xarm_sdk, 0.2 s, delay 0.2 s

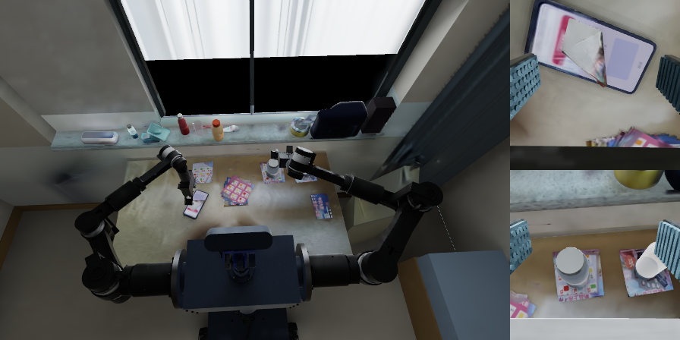R 572 -220 320, 72 -6 -69, -9 -100 0, 83. L 463 256 108, 4 4 -100, 100 -9 4, 82. Camera -133 -28 1413, 49 -3 -87, -5 -100 1
right.set_servo_cartesian([572.4, -219.8, 319.8, -179.7, -46.2, -5.1])
right.set_gripper_position(832)
left.set_servo_cartesian([462.5, 256.3, 108.0, 177.7, -2.8, 85.1])
left.set_gripper_position(821)

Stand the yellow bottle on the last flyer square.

right.set_servo_cartesian([572.4, -219.7, 319.8, -179.7, -46.2, -5.1])
right.set_gripper_position(847)
left.set_servo_cartesian([527.6, 219.5, 192.4, 170.1, -16.1, 61.7])
left.set_gripper_position(850)
